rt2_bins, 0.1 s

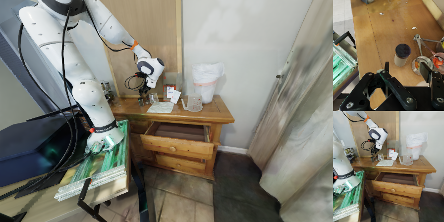R 273 296 139, -44 55 -71, 78 63 0, 62. Camera 232 -582 371, 24 86 -46, 94 -32 -10

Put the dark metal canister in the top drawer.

0 128 128 128 128 128 128 74
